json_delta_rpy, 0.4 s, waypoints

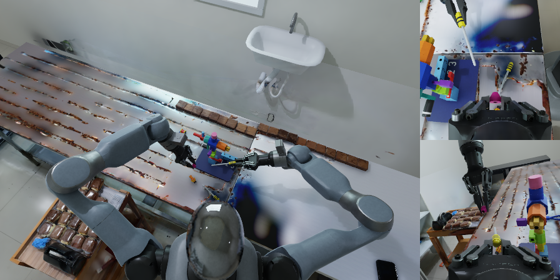R 455 -69 198, 0 93 -36, 96 -10 -24, 14. L 437 109 183, -5 -45 -89, -95 31 -11, 20. Camera -125 12 1229, 56 2 -83, 7 -100 2

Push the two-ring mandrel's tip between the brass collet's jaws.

{"right": {"position": {"x": -30.5, "y": 23.7, "z": -6.5}, "rotation": {"roll": 12.2, "pitch": 5.5, "yaw": -5.1}, "grip": 0.00}, "left": {"position": {"x": -6.8, "y": 3.0, "z": 13.4}, "rotation": {"roll": -0.4, "pitch": 0.3, "yaw": 5.1}, "grip": 0.07}}
